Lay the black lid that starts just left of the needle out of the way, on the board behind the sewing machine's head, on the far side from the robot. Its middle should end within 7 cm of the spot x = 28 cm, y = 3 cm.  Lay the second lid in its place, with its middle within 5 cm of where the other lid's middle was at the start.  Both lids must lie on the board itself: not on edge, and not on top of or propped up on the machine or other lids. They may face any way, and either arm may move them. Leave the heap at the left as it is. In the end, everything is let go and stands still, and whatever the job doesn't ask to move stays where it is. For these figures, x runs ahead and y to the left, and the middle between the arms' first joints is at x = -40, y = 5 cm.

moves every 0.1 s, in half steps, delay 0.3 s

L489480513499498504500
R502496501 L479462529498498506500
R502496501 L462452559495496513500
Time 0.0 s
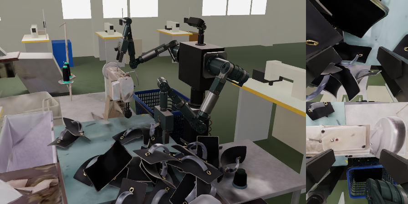C520 R438610779473596493471499596080e464622802 L512674586500600500465500594080e563665606

L451450585493494519500
L449476609491494525500
L449500620488492528500
L454516624489492526500
L457520623491492526500
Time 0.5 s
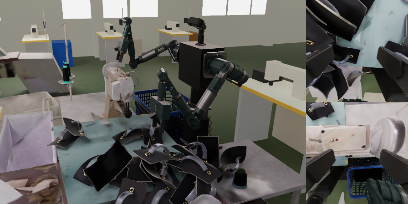C520 R438610779473596493471499596080e464622802 L502663602485599493458501591080e558664615

L459524623491490526500e528526529
L458524625489490526500e522518516
L464528621487492525500
L468532622488492523500
L474542622490492524500
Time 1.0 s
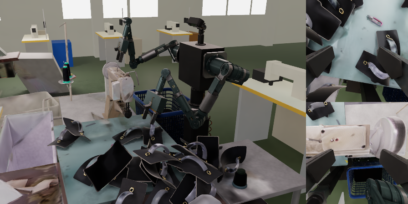C520 R438610779473596493471499596080e464622802 L491667630464591481449498586080e562670628

L478550622490492524500e519510536
L479558601491494518500e515506531
L473558582493496514500
L471550545495498507500
L471542517
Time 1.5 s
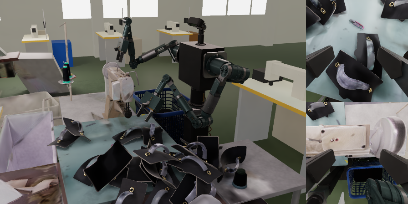C520 R438610779473596493471499596080e464622802 L481678662445576466441493581080e567673636

L484522503
L497506501e507502509
L501502504e507502511
L502504505
L501502503
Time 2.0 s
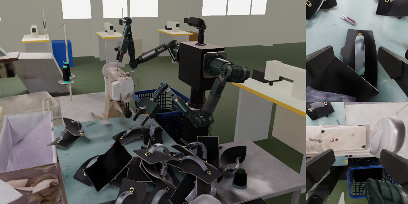C520 R438610779473596493471499596080e464622802 L475686667443574464440493580080e568674639

L501502504
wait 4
L491514497500500500494
L480528491500500500494
L477534488500500500491
L475536487500500500493
L474536489500500500491
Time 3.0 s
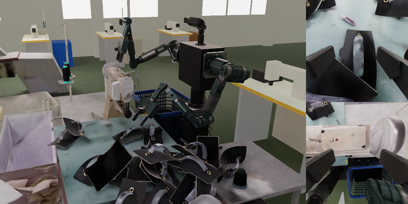C520 R438610779473596493471499596080e464622802 L473688667443574465441493580075e569674640

L475536487500500500492
L477534488500500500491
L479530488500500500493e504502501
L487516493e504502506
L498504499
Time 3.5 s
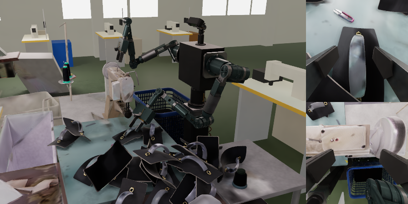C520 R438610779473596493471499596080e464622802 L467698664442574465441493581059e569674637

hold
hold
hold
L500500500500502500462
L500500500500500500462
L500502500500500500483
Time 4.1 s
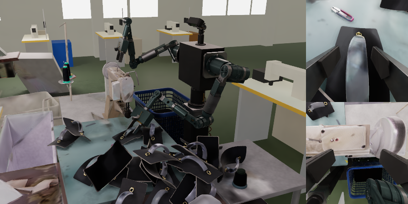C520 R438610779473596493471499596080e464622802 L465700663443574465441492581057e569674637

L500500500500500500492
L500500500500500500492
L500500500500500500492
L494492487496500505490
L489486477495500509490
L487486472493502508490
L485486471494504506490
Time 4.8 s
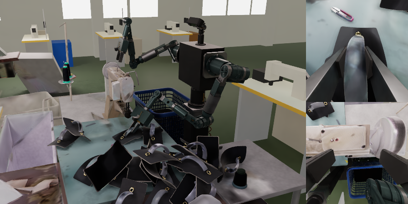C520 R438610779473596493471499596080e464622802 L465700663442573465441492581027e569674636

L477488464496510505490
L468490459499516504490e506502464
L457490459498522499490e499498460
L451490466499526497490
L438484472501534498490
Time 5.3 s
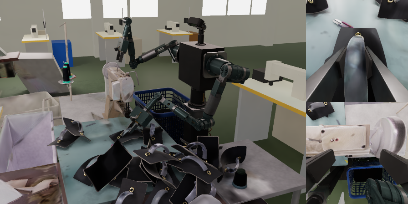C520 R438610779473596493471499596080e464622802 L459696655435568467449492586026e569674628

L431484478501540498490
L439484481501534498490
L451486483499526497490
L474490489498514499490
L492494493
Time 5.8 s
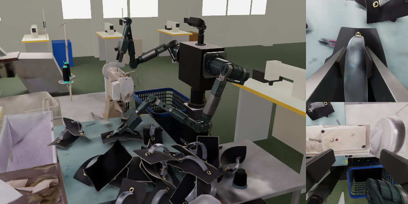C520 R438610779473596493471499596080e464622802 L444693650430570489478492597026e565671616

Le504504508
Le503504510
hold
hold
hold
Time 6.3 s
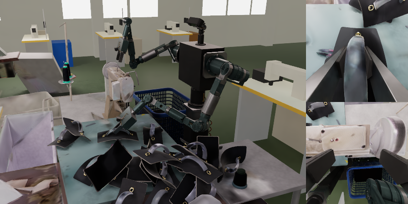C520 R438610779473596493471499596080e464622802 L440692648430571493484493598026e562668612

L497500508501510498490
L495498515501520498490
L490494522499532497490
L488494530499542497490
L482492534499546497490
L479494535499550497490
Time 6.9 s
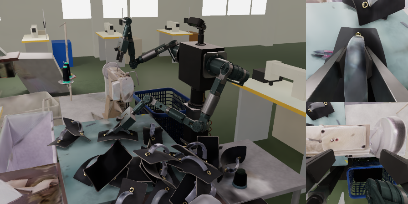C520 R438610779473596493471499596080e464622802 L440693652431572504499493600026e561666609

L473492539498550499490e460458482
L471494541499548497490e453454496
L462496553501550498490
L456498554500550500504
L453502556497546501500
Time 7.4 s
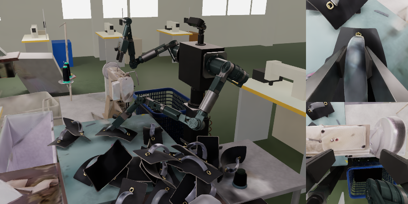C520 R438610779473596493471499596080e464622802 L435693663442574534544493590026e552655603

L452500557499542502490
L463504546500530500490
L471506534500520500490
L482516521500514500490
L488520515502508501490
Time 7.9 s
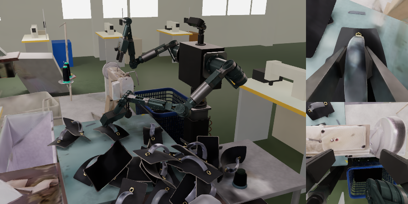C520 R438610779473596493471499596080e464622802 L424694677460575553576494565027e536639612

L494524506
L497526503e488478515
L499514504e491482507
L499506497
hold
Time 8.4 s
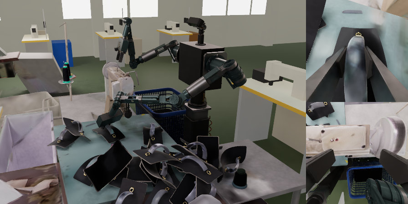C520 R438610779473596493471499596080e464622802 L421700680464574557580493560027e530631621

hold
hold
hold
L502500501500500500522
L500500500500500500522
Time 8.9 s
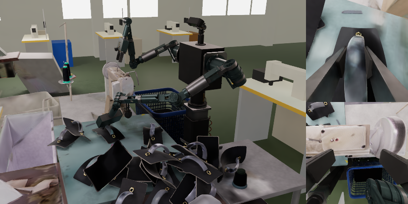C520 R438610779473596493471499596080e464622802 L421700680464574557580493559027e529629621

L500500500500502500509
hold
hold
hold
hold
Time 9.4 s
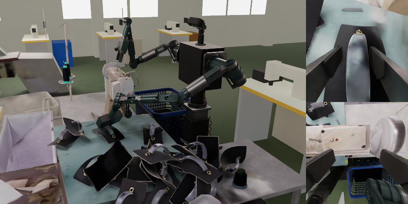C520 R438610779473596493471499596080e464622802 L421701680464574556580494559048e530630619

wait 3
L509482486500500500506
L518464472500500500506
L539448450498502499511
L554438436496504499510
L575444431492508499510
L591454434490512499507
L600464438488516498507
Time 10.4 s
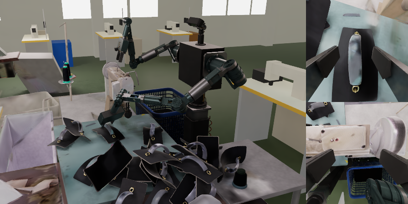C520 R438610779473596493471499596080e464622802 L428688672466575557581493558063e535634605

L603470441486518497505
L610474452486520497505e551516439
L615476462484520497500e549518451
L617480482484522497500
L620484491482524496500
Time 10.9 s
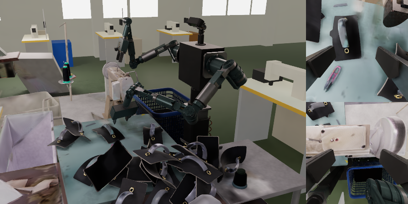C520 R438610779473596493471499596080e464622802 L456679657477582552589497545077e547636583

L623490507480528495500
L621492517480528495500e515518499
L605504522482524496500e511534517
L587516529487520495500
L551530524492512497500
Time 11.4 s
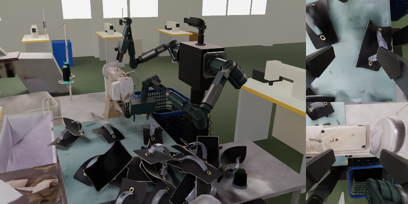C520 R438610779473596493471499596080e464622802 L484675655489590542597499526078e555638575

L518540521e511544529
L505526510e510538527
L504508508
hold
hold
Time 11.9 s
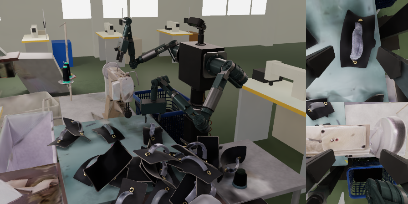C520 R438610779473596493471499596080e464622802 L500682661496593536599498514078e558645579

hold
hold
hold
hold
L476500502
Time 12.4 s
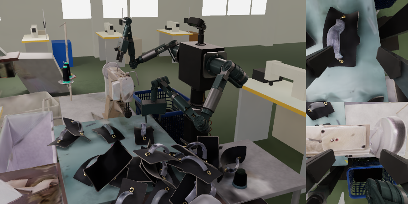C520 R438610779473596493471499596080e464622802 L500682661496593536599498514078e557647581

L451500506500496500500
L443508512e475510542
L446518515500496500500e478520550
L469532521501496498486
L486542521500498500486
L496542518500500500486
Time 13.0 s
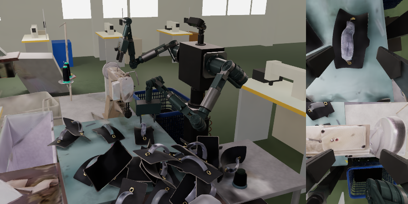C520 R438610779473596493471499596080e464622802 L489683663495593535599499517078e554648586

L499538515500500500490e513534530
L500520506e510528525
L502506505
hold
hold
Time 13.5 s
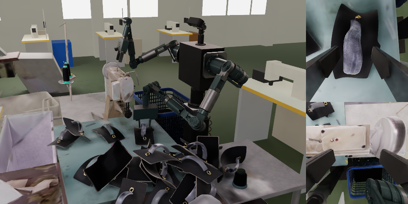C520 R438610779473596493471499596080e464622802 L487693667495594535598499518057e554653592

L500500500500500500462
L500500500500500500462
L500500500500500500483
L500500500500500500492
L502500501500500500493
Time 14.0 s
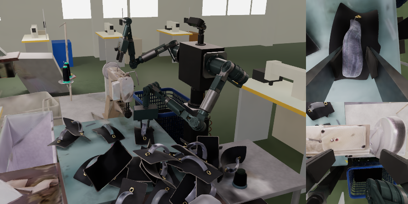C520 R438610779473596493471499596080e464622802 L487693667495593535598499518027e555654593

L500500500500500500493
L501486498
L501472496
L499464496
L500462494e493498508
L501476496e497502509
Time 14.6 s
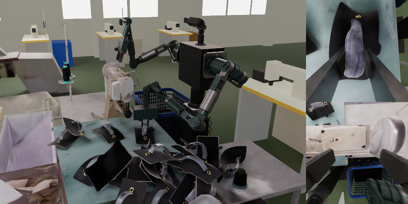C520 R438610779473596493471499596080e464622802 L487692666495594535598499517026e555654593

L499492502
hold
hold
L482504498
L463506498500498500490
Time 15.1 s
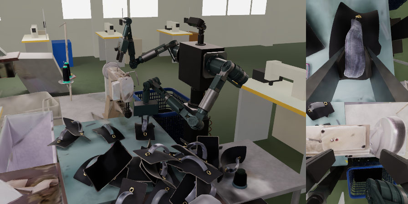C520 R438610779473596493471499596080e464622802 L487685665495594535598499517026e553652594

L460510499500496500490
L464514500500496500504
L472518501
L480520502
L487520502
L490522503
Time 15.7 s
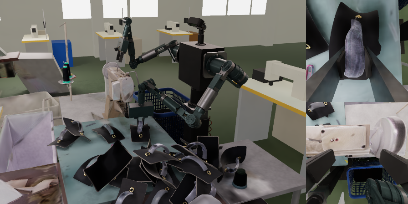C520 R438610779473596493471499596080e464622802 L479689665494594535598498520026e550651597

L495512502e502510511
Le503508510
hold
hold
hold
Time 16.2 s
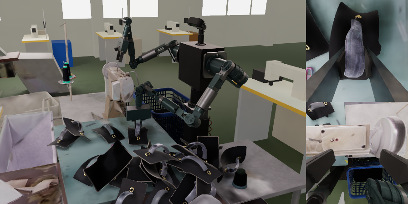C520 R438610779473596493471499596080e464622802 L476692665494594535598499520026e550652599

L500500500500500500523
L500500500500500500523
L500500500500500500508
hold
hold
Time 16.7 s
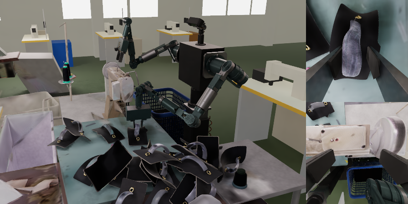C520 R438610779473596493471499596080e464622802 L476692665494594535598499520049e550652599

hold
L501474490500500500508
L503448480500500500508
L502418469500500500519
L503400461500500500516
L501416466501498503512
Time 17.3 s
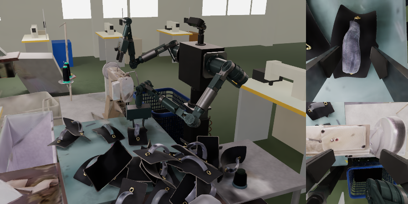C520 R438610779473596493471499596080e464622802 L477688664494594535598499520056e549650598

L500438477499498502507
L500468487
L497490497
Le502506507
hold
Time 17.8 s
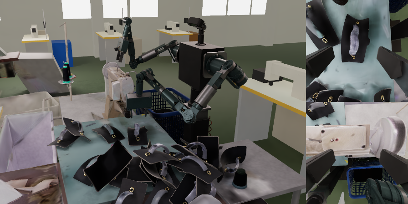C520 R438610779473596493471499596080e464622802 L477670657494594535598499520080e546644594

hold
hold
hold
hold
hold
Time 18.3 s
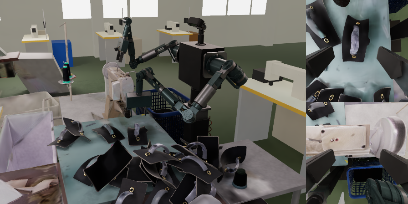C520 R438610779473596493471499596080e464622802 L477669657494594535598499520080e545644595

hold
hold
hold
hold
hold
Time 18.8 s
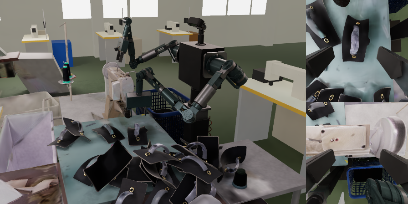C520 R438610779473596493471499596080e464622802 L477669657494594535598499520080e545644595

hold
hold
hold
hold
hold
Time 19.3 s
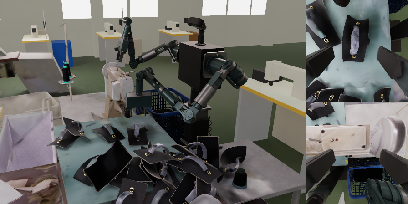C520 R438610779473596493471499596080e464622802 L477669657494594535598499520080e545644595

done
